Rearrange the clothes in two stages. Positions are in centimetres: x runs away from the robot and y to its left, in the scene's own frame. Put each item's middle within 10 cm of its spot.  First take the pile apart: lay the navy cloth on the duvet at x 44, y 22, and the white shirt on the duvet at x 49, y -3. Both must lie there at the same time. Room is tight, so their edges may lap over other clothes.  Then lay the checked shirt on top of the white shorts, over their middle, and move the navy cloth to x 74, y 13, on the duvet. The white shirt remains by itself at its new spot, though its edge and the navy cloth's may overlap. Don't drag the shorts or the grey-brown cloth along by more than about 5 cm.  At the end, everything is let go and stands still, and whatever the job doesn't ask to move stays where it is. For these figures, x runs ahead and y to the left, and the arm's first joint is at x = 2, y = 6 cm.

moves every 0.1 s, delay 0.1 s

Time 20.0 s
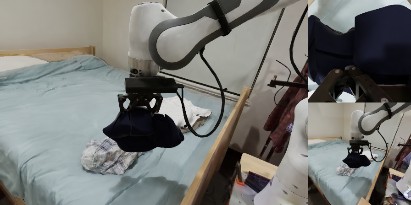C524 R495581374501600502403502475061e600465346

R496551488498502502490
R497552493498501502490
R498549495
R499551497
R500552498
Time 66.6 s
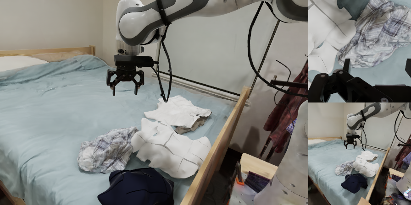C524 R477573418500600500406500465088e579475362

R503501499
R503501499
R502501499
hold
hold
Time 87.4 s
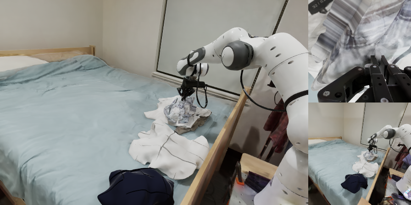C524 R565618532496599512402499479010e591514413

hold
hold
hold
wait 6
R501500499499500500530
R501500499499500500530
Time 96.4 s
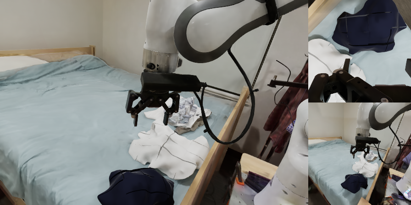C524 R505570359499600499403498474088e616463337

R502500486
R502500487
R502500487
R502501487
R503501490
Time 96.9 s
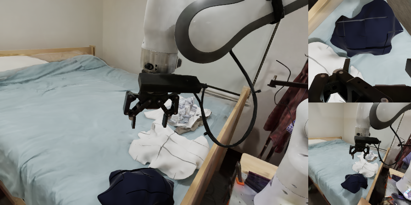C524 R503570355498600499403498474088e616464337

R503502493
R504502495
R504502496
R504502496
R504502496
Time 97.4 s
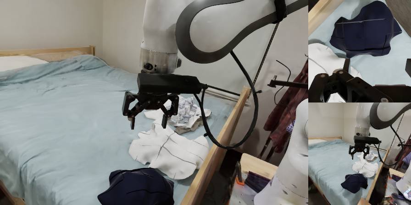C524 R503570354498600499403498474088e616464337

R504502497
R504502498
R503501500
R503501501
R503501502
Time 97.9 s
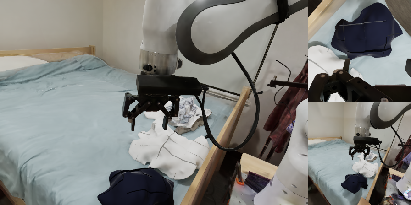C524 R504570353499600499403499476088e616464336

R503501502
R502501502
R502500502
R501500502
R501499502
R500499502
R500499502
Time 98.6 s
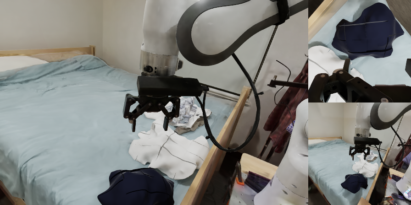C524 R504570353500600499403500476088e616464336

hold
hold
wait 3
R496514499500498500500
R493527498500497500500
R490541496500495500500
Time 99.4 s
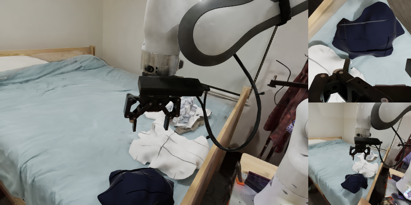C524 R505572354499600500403499476088e615464337

R487550494499494499500
R486553493499493499500
R485553493499493499500
R484553492499493500500
R484551492499493500500
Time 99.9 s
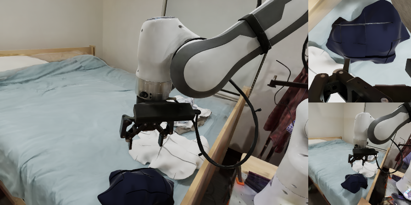C524 R502587353500600501404500471088e607464340

R485552492499492500500
R485552492499492499500
R485552492499492499500
R487553492498495499500
R487553493498497500500
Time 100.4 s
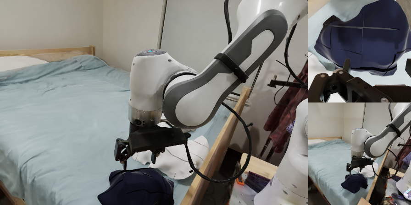C524 R499606351500600501408501462088e592468346

R488548495
R489545497
R490540498
R490533499
R490528499
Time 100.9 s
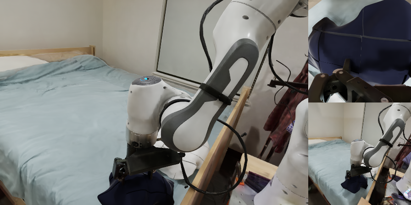C524 R499621350500600500408500460088e581472350

R490524499
R490519499
R491517499
R491516499
R491515500
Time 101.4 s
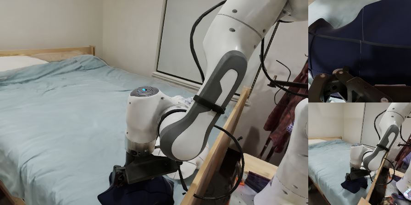C524 R498626350500600500408500460088e576475352

R492516500
R492513500
R493513500
R493514499
R494513499
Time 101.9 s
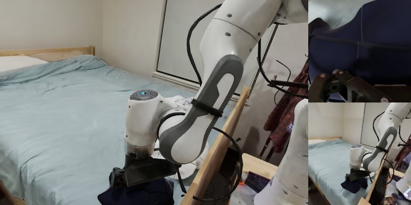C524 R498628350500600500408500460088e574476352

R494512499
R494512499500501499460
R494511499500501499460
R495512499500501499460
R498514498499500499460
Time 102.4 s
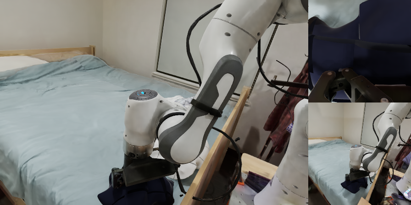C524 R496627350499600501408499461067e574476352

R499516497499500498460
R500517497499500498460
R500517497499500498460
R500517497499500498460
R500517497
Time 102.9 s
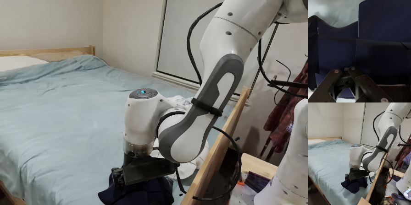C524 R496627350498600501408499461062e575476352

R500517497
R500517497
R500517497
R500517498
R500517498
R500517497
R500517497
R500517498
R500517498
R500517498
R500517498
R500512498
R500507498
R500500498
R500493498
R500483497
R501473497
R501462498
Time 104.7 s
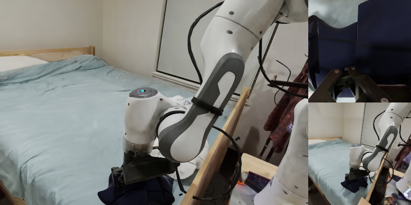C524 R496625350498600501408499462062e577475351

R501453499
R502446500
R503442501
R503439500
R503437500
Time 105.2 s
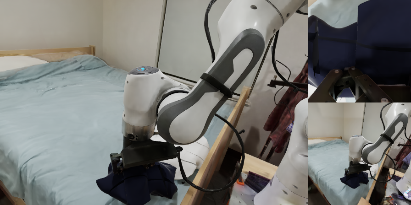C524 R496608350499600501407499462061e588469347

R503440499
R503444499498498498490
R502451498498498498490
R502456498498498498490
R501470497497498498490
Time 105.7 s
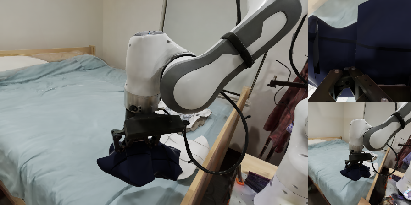C524 R496591351499600503407500462061e599465342

R500481496497498498490
R500490496497498498490
R499495496497498498490
R499496496497498498490
R499496496497498498490
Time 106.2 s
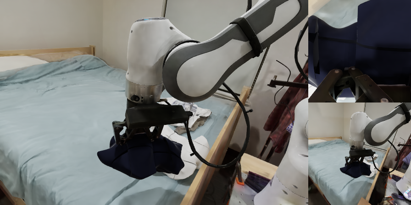C524 R497586350499600503408500462061e603465341

R498496497497499499490
R498497499
R498498500
hold
hold
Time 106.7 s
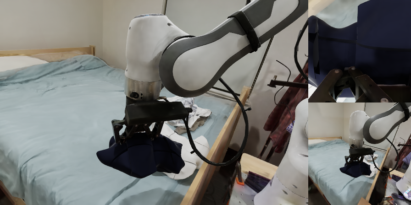C524 R496584350500600500408500461061e603465341

hold
hold
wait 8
R490500512
R481500523
R473501534
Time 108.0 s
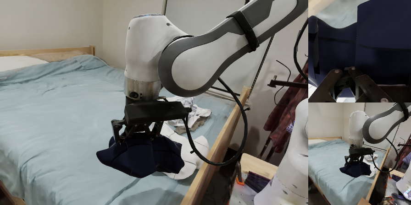C524 R495584351499600500408499462061e601465342

R469502541
R467503544
R467504544501498498490
R467503543501498498490
R467503543502498498490
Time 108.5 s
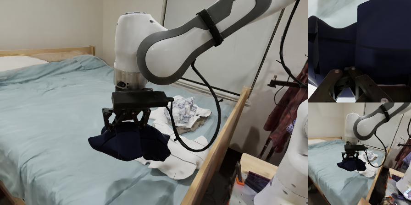C524 R484584365498600498407498463061e592468348

R466502543502498498490
R466502543502498498490
R466502543502498498490
R466503544502498498490
R466503544502497498490
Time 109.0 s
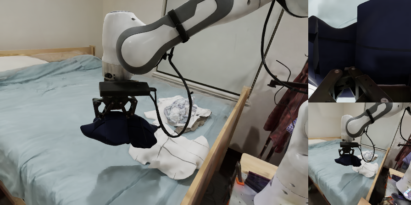C524 R474584378498600498407498463061e583472355

R466503544502497498490
R466503543502498498490
R465503543502498498490
R465503543502498498490
R464503544502498498490
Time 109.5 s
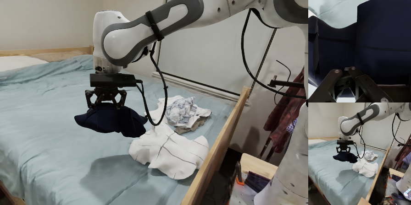C524 R463584393498600498407498463061e573479362

R464503545502498498490
R464504545503498498490
R464509544503498498490
R463514543503498498490
R465517540503498498490
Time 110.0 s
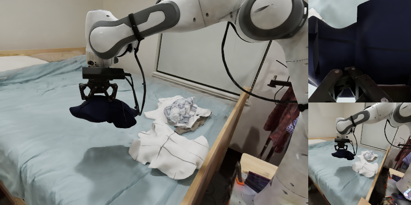C524 R452585408499600497407498463061e563490369

R469528535503498498490
R473536530503498498490
R478536523503498499490
R484540516503498499490
R488543511504497499490
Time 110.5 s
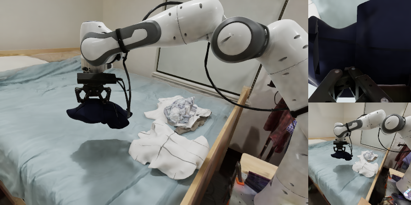C524 R444597418500600496407498463061e554506375

R491538508504497499490
R491541507505497500490
R491544507505498501490
R492539507505498501490
R495537500505498501490
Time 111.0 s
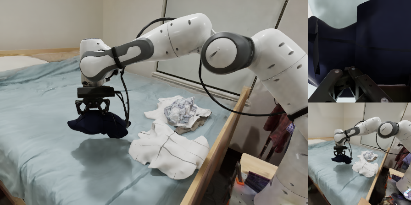C524 R443610419501600495407499463061e550513376

R498533494505498501490
R502526484506497501490
R506520477506497500490
R507512479505498500490
R510508480505499499490
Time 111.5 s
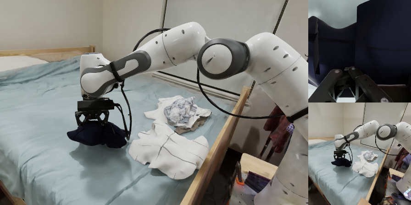C524 R443623414500600495408498461061e549516376

R511505484505500499490
R512504486506500500490
R510503489506500500490
R510503490506500500490
R510504491505501499490
